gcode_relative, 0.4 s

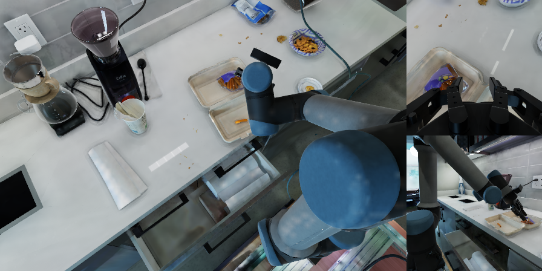R 496 -185 93, 35 -50 -79, -90 -41 -13, 44. Camera 159 336 841, 34 -29 -90, -64 -77 0

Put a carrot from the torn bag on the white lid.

G91 G1 X32.2 Y50.9 Z-13.1 A-6.0 B2.8 C14.5 S43.8
